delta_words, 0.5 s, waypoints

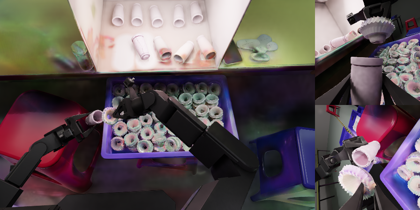R -126 749 310, -81 58 -10, 51 77 38, 16. L -219 800 313, 86 -12 49, 49 43 -75, 47. Camera 750, 3 91 42, 100 -3 0

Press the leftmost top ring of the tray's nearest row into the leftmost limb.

R left 10 down 4 away 3 tipaway 1 ccw 2 tipleft 1 close 16 L right 19 down 10 near 5 tipnear 1 tipright 1 close 45
